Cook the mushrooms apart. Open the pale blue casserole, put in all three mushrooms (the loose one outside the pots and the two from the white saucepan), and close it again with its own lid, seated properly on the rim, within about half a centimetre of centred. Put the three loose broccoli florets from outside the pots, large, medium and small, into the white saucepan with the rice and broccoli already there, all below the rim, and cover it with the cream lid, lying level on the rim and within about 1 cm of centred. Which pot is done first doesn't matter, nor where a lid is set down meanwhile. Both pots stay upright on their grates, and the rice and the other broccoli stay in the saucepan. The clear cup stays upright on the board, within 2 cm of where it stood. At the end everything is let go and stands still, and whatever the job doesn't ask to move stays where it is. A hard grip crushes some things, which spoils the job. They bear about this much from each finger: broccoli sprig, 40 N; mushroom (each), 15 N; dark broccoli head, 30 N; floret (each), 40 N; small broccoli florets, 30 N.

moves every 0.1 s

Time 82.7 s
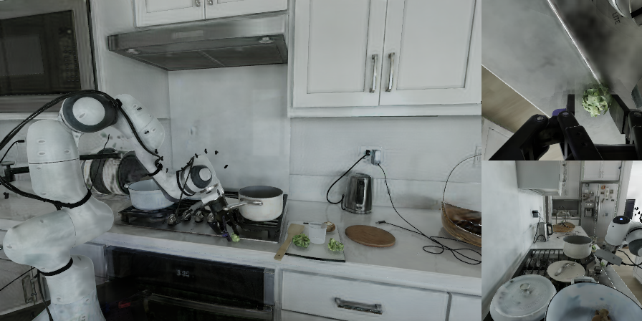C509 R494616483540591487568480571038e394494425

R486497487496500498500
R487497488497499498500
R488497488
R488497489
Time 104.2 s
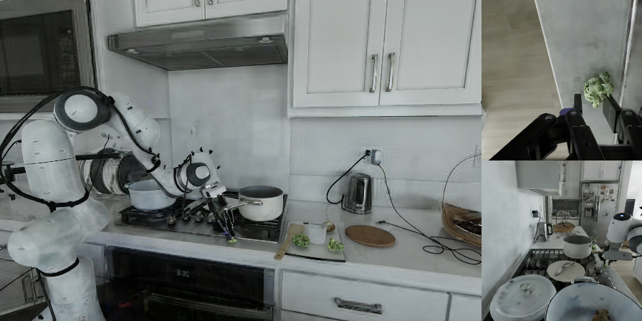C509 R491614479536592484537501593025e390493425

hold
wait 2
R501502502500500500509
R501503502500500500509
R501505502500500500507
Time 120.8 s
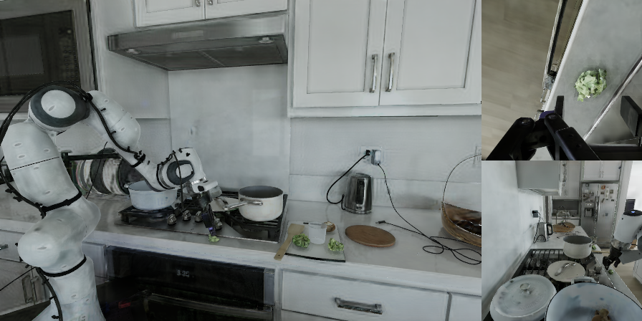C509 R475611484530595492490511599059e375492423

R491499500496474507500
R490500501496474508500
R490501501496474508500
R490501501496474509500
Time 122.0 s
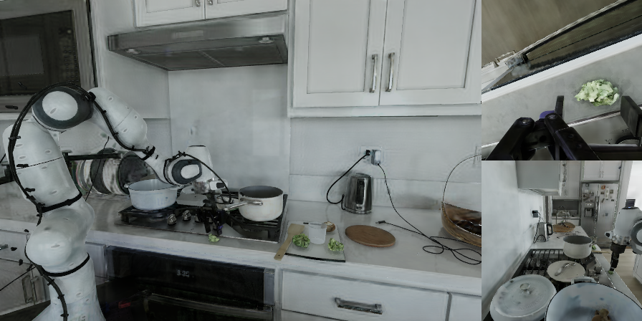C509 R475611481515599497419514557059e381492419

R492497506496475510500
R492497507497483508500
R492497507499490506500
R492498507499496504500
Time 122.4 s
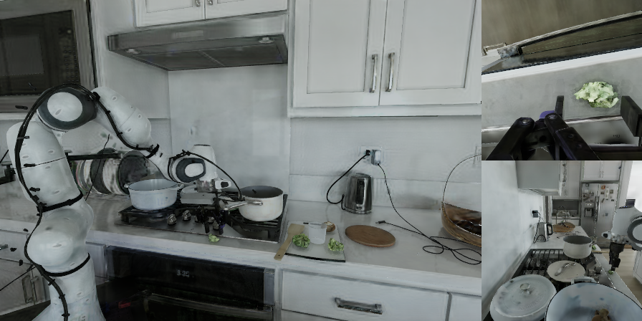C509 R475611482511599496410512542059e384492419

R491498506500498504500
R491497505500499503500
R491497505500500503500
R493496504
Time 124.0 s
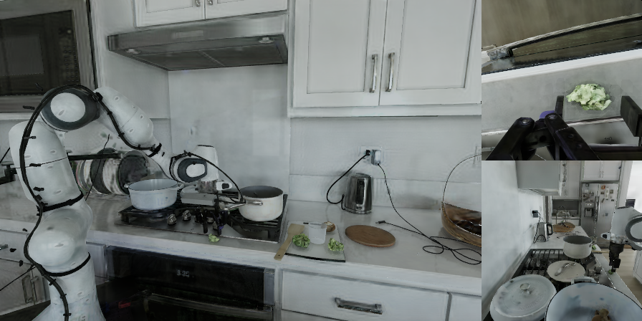C509 R473612482505600497409506541059e385492419

R503513502
R504513503
R505511503
R506511504
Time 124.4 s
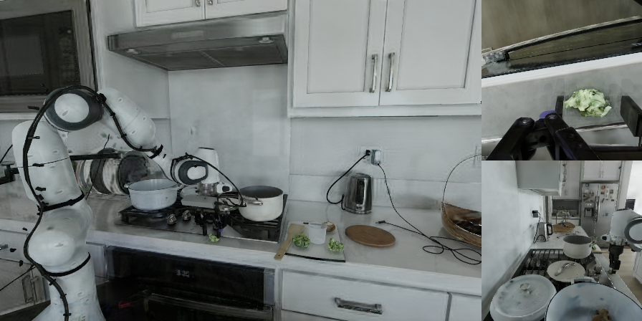C509 R472614482504600496409505540059e387492420

R506512504
R506511503
R506509503
R506507502
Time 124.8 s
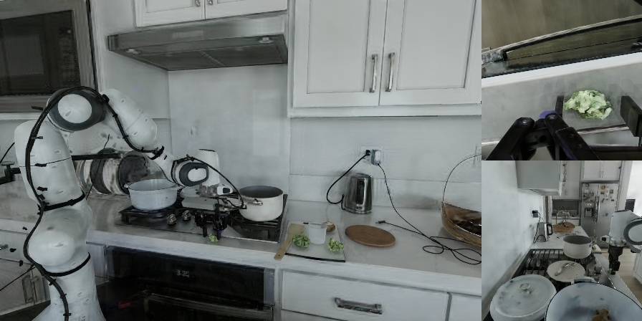C509 R472616482503600496409504540059e388492420

R506505502
R506505502501499497500
R506504502501499497500
R504505500
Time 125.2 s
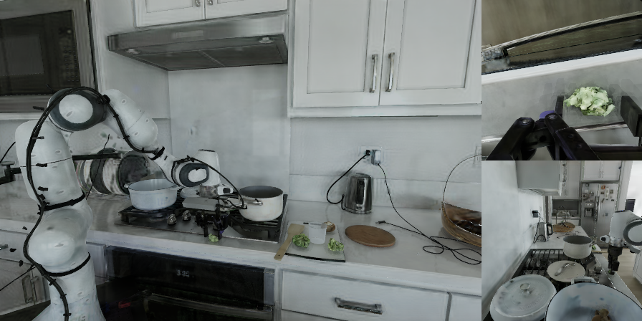C509 R473616483504600498409505540059e389492421

R502504499
R501503497
R501501497
R501500498
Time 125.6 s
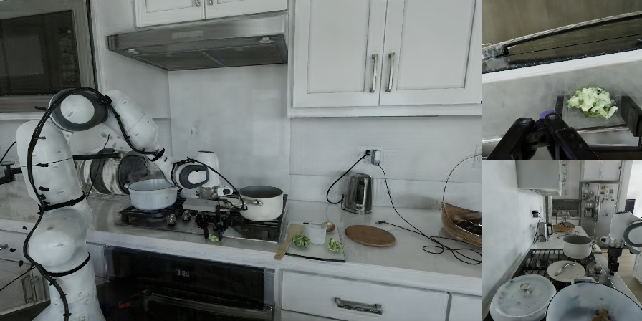C509 R474617483505600498408506540059e390492421

R501499498
hold
hold
hold
hold
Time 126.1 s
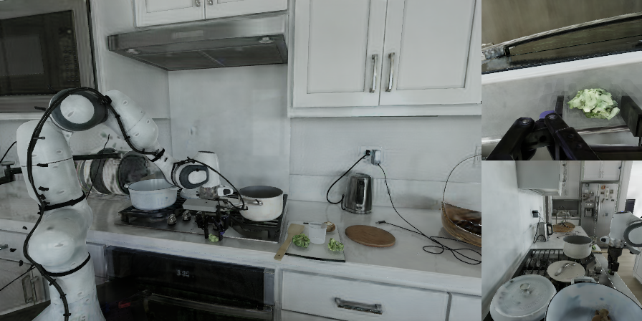C509 R474618483506600497408506539059e390492421

hold
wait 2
R498499501500501500491
R497499501500501500491
R496499502500501500494
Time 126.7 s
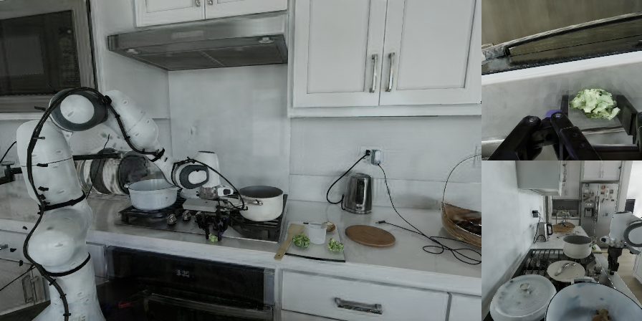C509 R474618483506600497408506540049e390492421

R495498502
R495498502
R496498501
R496498500
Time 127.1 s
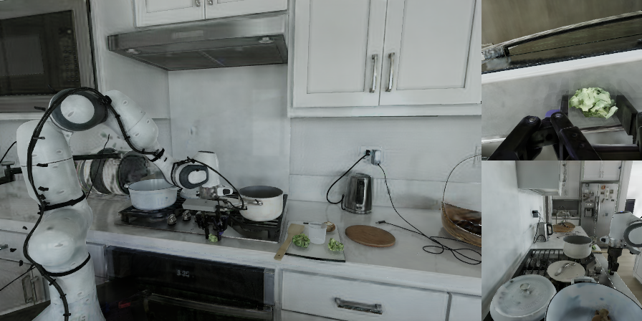C509 R474617483506600497409506540049e389492421

R497498500
R497499500
R497499500
R497499500
hold
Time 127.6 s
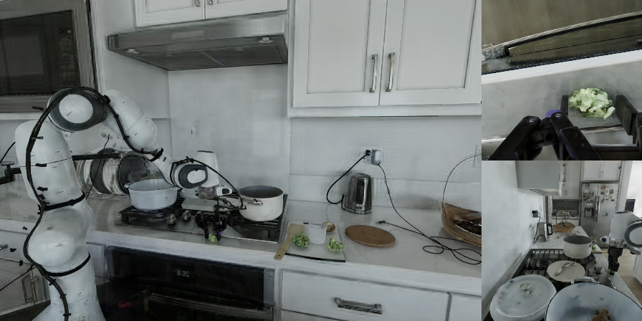C509 R473617483506600497409507540049e389492421

hold
hold
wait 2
R499501501500500501495
R498501501500500501495
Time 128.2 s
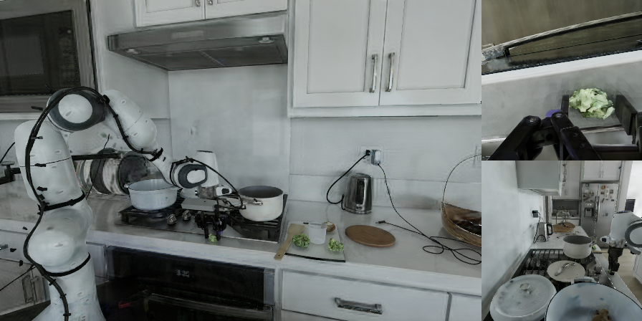C509 R473617483506600497409507540049e388492421

R498502501
R498501501
R499501501
R499501502
R499501502
R499501502
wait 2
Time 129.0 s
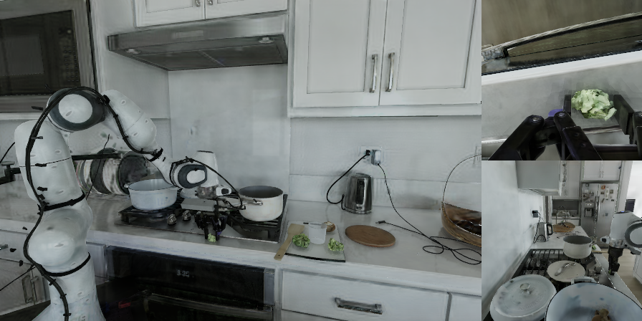C509 R472617483506600497409506540044e389492421

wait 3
R502501500
R504501500
R505501499
R506501499
R506501499
R507500499
R507500499
R506500499
R506500499
R506500499
R505500499
R504500499
R503501499
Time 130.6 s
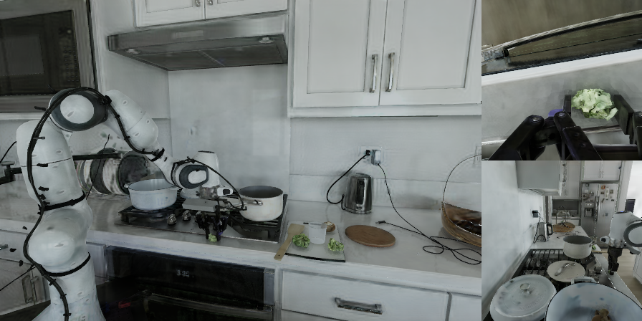C509 R473617483505600497409506541044e389492421

hold
hold
hold
hold
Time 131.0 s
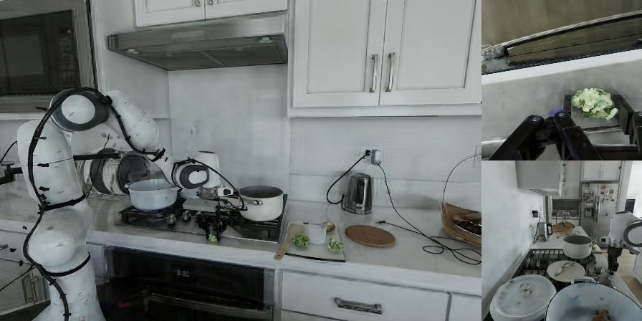C509 R474618483505600497409506540044e390492421

hold
R500499499500500499505
R500499499500500499505
hold
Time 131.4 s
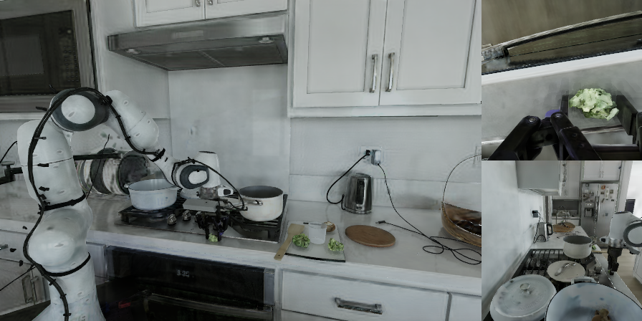C509 R474618483505600497409506540049e390492421

hold
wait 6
R500499499500500499492
R500499499500500500492
R499500500500500500494
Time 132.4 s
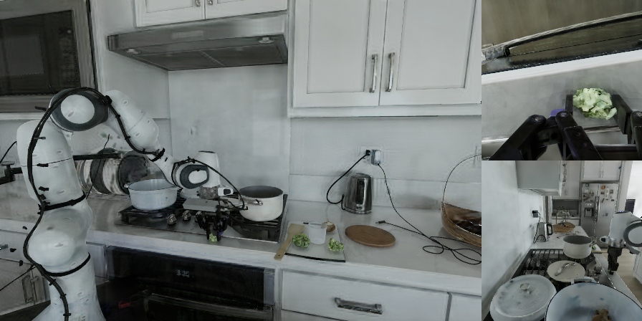C509 R474617483505600497409506540041e390492421

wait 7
R500498500
R500496500
R500494500
R500493500
R499494499
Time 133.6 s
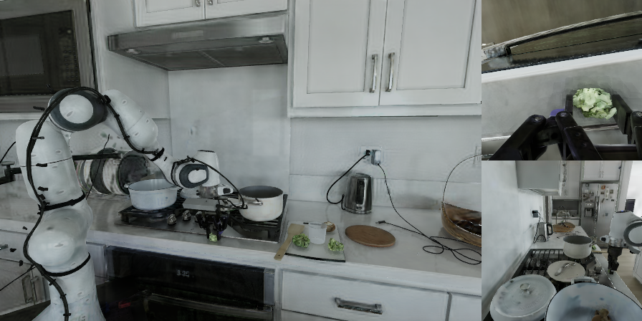C509 R474617483506600497409507540041e389492421

R499496499
R498497499
R498498499
R498499499
R497499499
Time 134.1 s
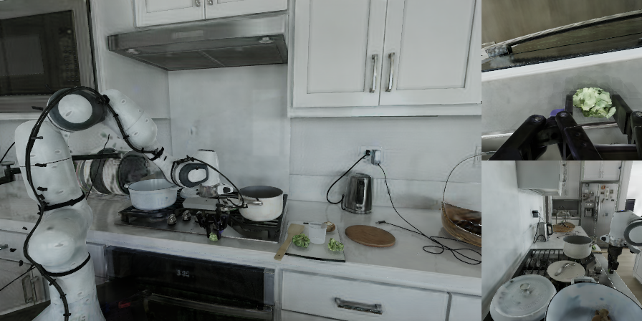C509 R474616483507600498409507540041e389492421

R497499499
R498498500
hold
hold
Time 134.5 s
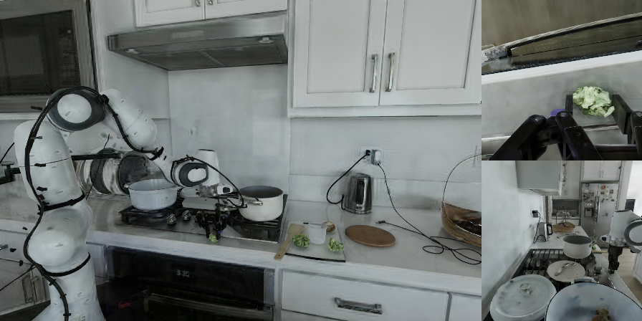C509 R474616482506600497409507540041e388492420

hold
R500500502
R501500502
hold
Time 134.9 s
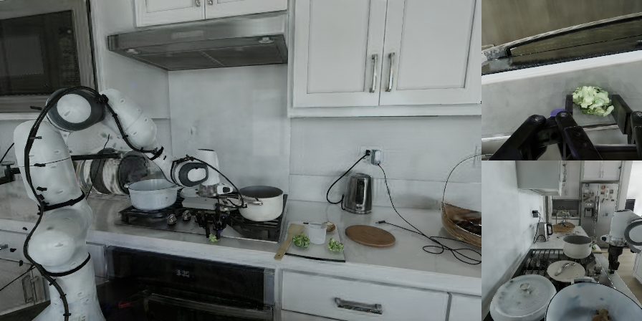C509 R474615483506600497409506540041e388492420

hold
hold
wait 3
R500501500500500500510
R500501500500500500510
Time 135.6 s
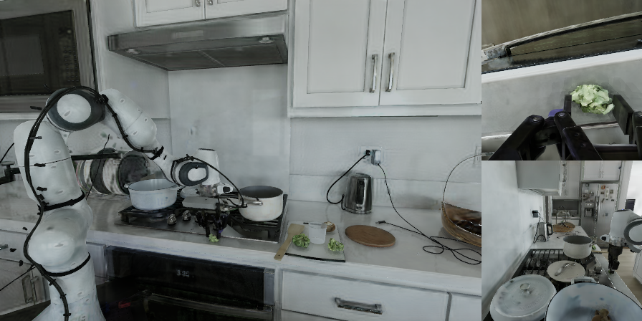C509 R474615483506600497409506540048e388492420

R500501500500500500508
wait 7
R501504500500504500500
R501507500500508500500
R500507501501510501500
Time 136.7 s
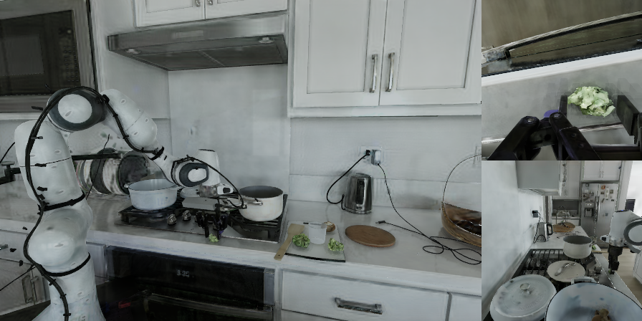C509 R474616483505600497409506542051e389492420

R499507502501510501500
R497505504502507502500
R496503505503506503500
R495502506503505503500
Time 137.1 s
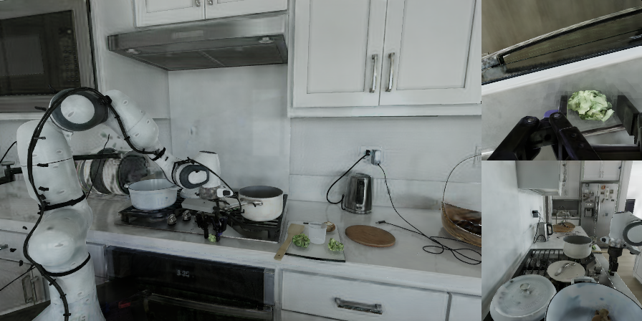C509 R472618483502600498412503548051e390492421

R495501506502503503500
R494500505501502502500
R493500506
R494499505
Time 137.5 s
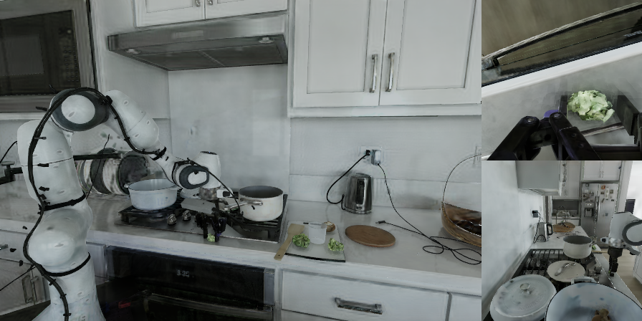C509 R471618484500600500413500550051e390492421

R495499505
R496499504
R497499503
R497499503
R497499503
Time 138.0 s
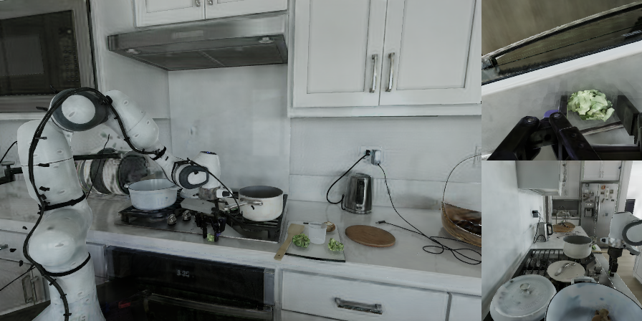C509 R470618485500600500413500550051e390492421

R498499503
R498499502
hold
hold
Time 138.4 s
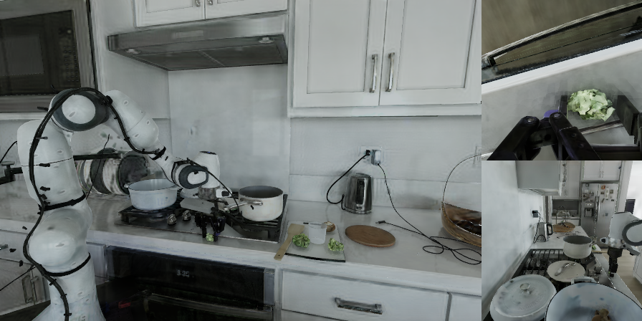C509 R470618485499600500413499550051e390492421

hold
hold
hold
R500500500500500500490
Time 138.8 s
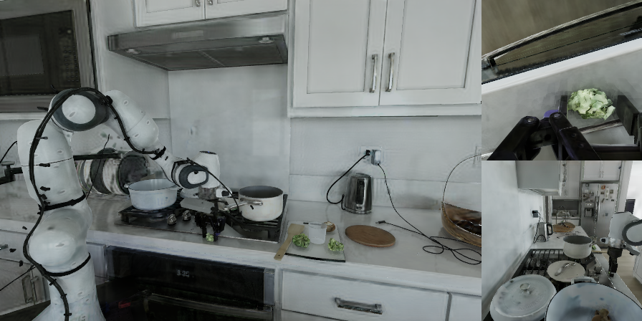C509 R470618485499600500414499550050e390492421

R500500500500500500490
R500500500500500500492
hold
hold
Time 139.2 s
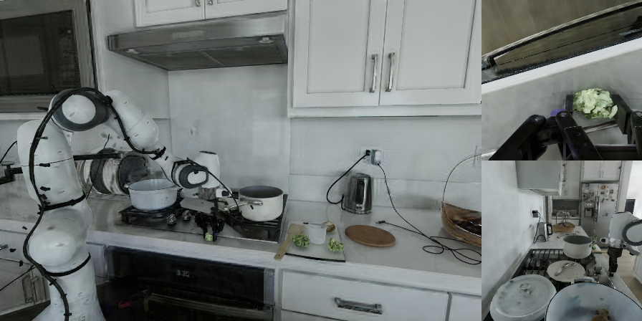C509 R470618485499600500414499550041e390492421

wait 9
R501498499
R501496499
R501494499
R500493499
R500494499
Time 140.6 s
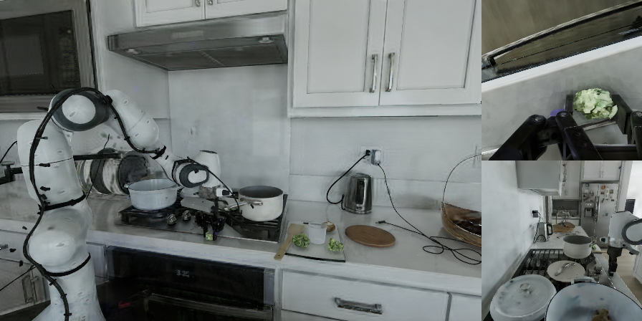C509 R470617486499600500414499550041e390492421

R500496498
R500497498
R499497498
R499497498
R499497498
R499498498
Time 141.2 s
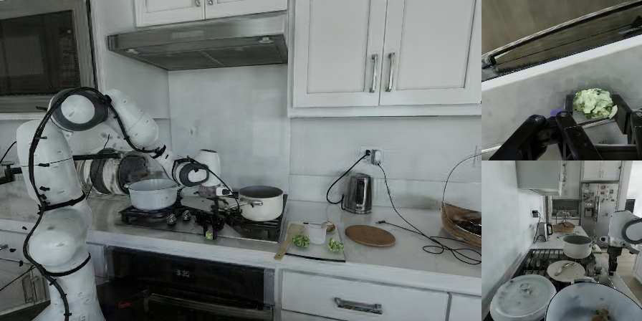C509 R470616486499600500414499550041e389492421

R499499498
R499500498
R499501498
R499502498
R499502498
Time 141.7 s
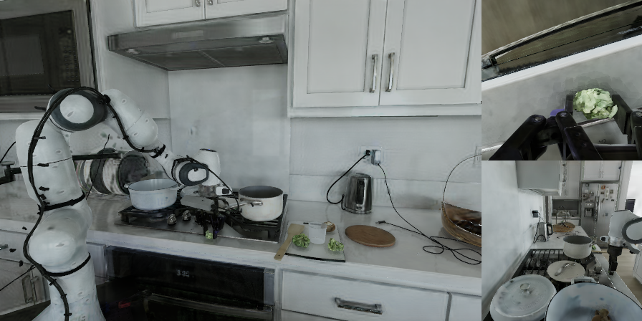C509 R470616486499600500414499550041e389492421

R500501498
hold
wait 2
R500483500
R498467501
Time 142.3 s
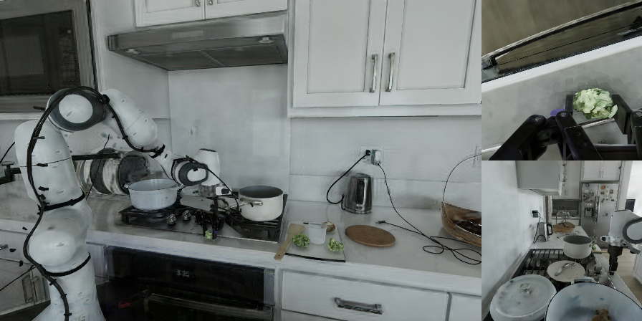C509 R470615485499600500414499551041e388492420

R499451503
R501441505
R509435510
R515434514
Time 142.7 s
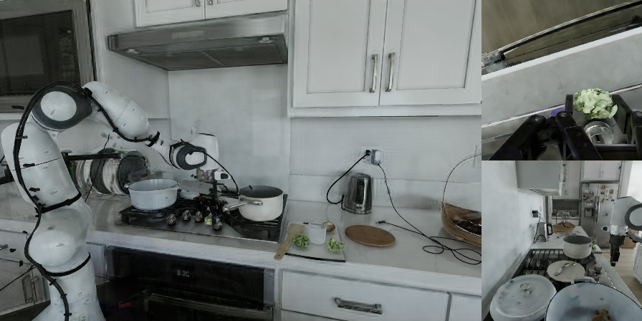C509 R470598486500600500414500551041e381491417

R527436519501499500500
R536438523
R546444527501499501500
R555450530
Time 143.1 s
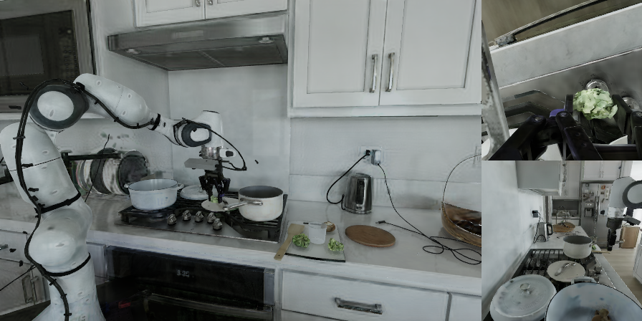C509 R477578491502600503414501551041e381492417

R559467531
R561481530498499502500
R561492529
R548499522497500502500
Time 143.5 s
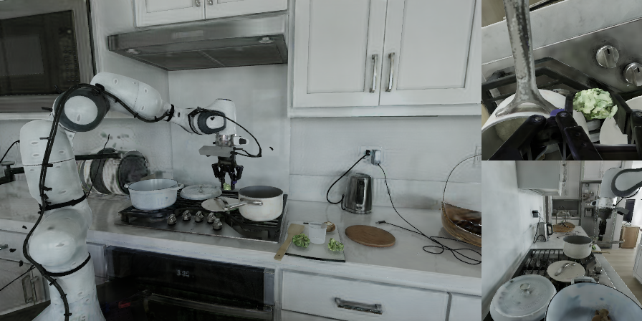C509 R490569499502600505413499549041e393493422

R548503522497501501500
R549504523497501500500
R553503526497502500500
R543504522497502500500
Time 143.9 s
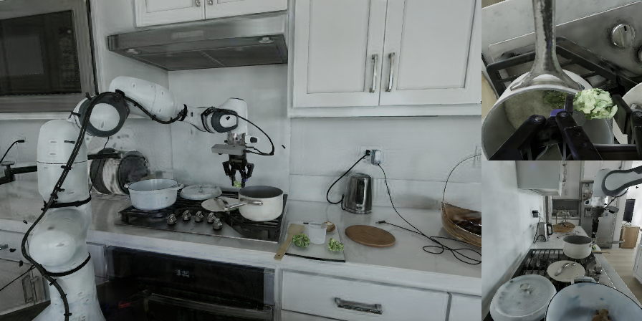C509 R500568504502600505413499549041e404496426

R544506525497502500500
R547507527497502500500
R551507530497502500500
R543508525497502500500
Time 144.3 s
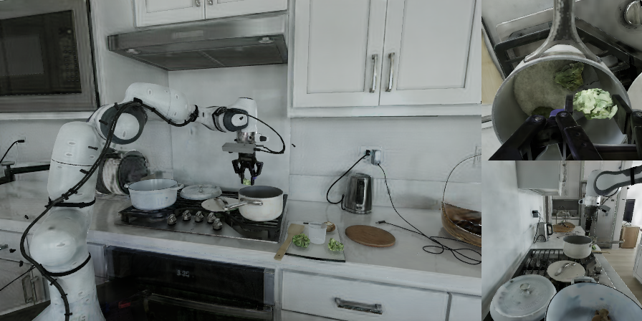C509 R510567510501600506412498548041e414502431

R546512526497502500500
R548515526496503500500
R552515529496503499500
R544530524497503499500
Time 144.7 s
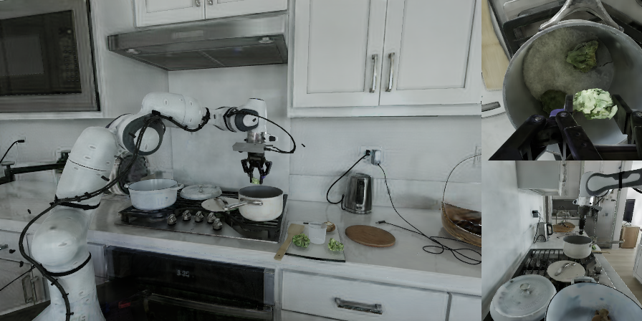C509 R520568516501600506412498548041e425509437

R534545518497503499500
R524556511496503499500
R519545508497503498500
R516544507497503497500
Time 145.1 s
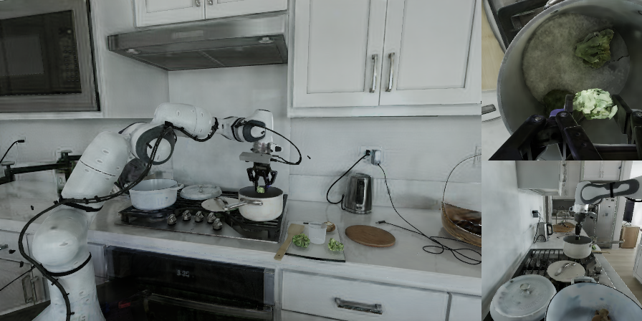C509 R524579518499600505412496548041e431515440

R512543505497503497500
R510544503497503496500
R509543502497502496500
R509538501497502497500
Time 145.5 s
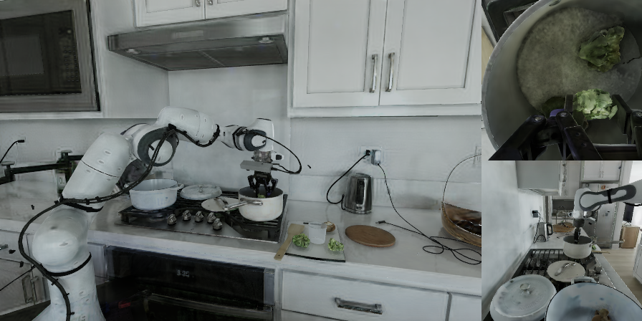C509 R525588520499600506413496549041e432516441

R508533500497502497500
R509529500497502497500
R509526500497502496500
R509525500497502496500
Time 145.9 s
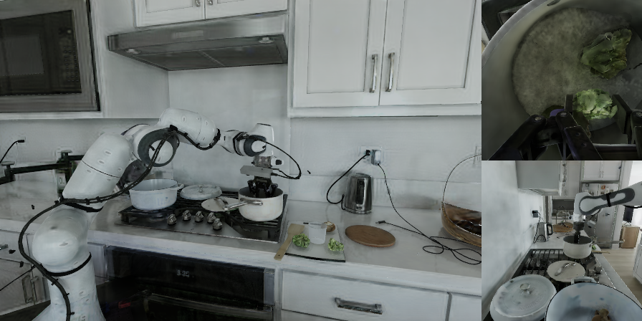C509 R525593519499600505413496549041e432517441

R509525500497502497500
R509524500497502497500
R509524501497502497500
R509522501497502497500
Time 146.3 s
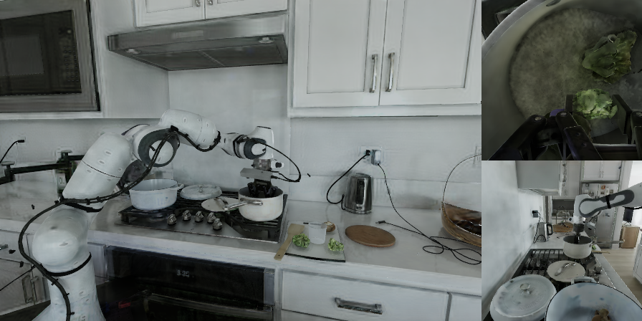C509 R525596519498600505413496549041e432517441

R509520501497502496500
R509517501497502496500
R509515501497502496500
R509514501497502497500
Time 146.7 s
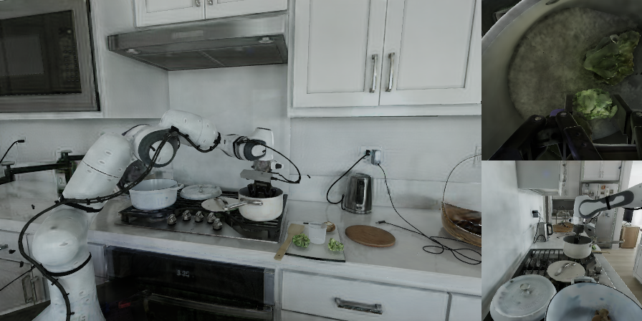C509 R525597519499600505413497549041e432517441

R509514501497502497500
R507513502498502497500
R505510503
R503505502
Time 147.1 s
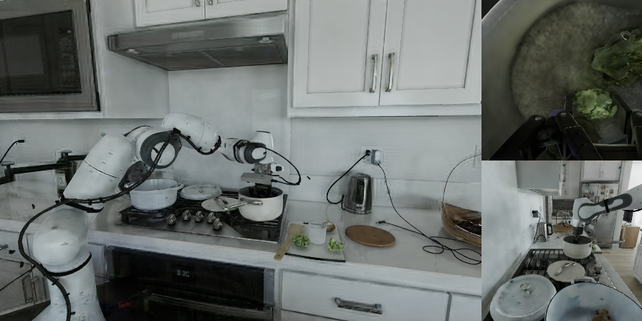C509 R527601520502600503413500550041e433518442

hold
R501497499
R500497499
R500497499
R500497499
R500497499
R499497499
R499498499
